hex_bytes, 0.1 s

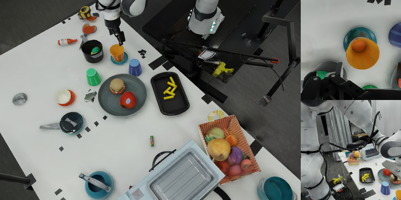R -176 922 826, 1 100 -1, 59 -1 -80, 86. Camera 1081, 0 89 46, 100 0 0

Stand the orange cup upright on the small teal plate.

800800800800800800000
